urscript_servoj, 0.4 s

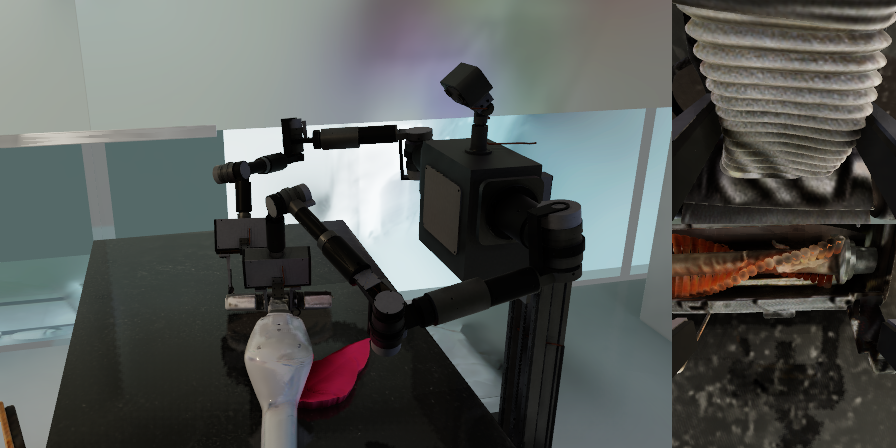R joints -6 68 11 -73 97 73 -33, 644 -98 66, 7 47 -88, 99 -15 0, 74. L joints 9 86 -23 -76 -85 95 -151, 588 63 67, -6 -28 -96, 99 -16 -1, 47. Torso joints 547. Base. Head 0 40. Camera 826 1521 812, -24 -91 -34, -97 25 0
servoj([-0.0979, 1.1901, 0.1938, -1.2672, 1.6998, 1.2749, -0.5763]) # right
rq_move(25) # right
servoj([0.1500, 1.4926, -0.4026, -1.3352, -1.4801, 1.6624, -2.6296]) # left
rq_move(109) # left
set_torso([0.547])
set_base([0.000, 0.000, 0.0000])
set_head([-0.0002, 0.6989])

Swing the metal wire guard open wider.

servoj([-0.0778, 1.2470, 0.2134, -1.1639, 1.7092, 1.3075, -0.6185]) # right
rq_move(146) # right
rq_move(143) # left
set_base([0.000, 0.000, -0.0002])
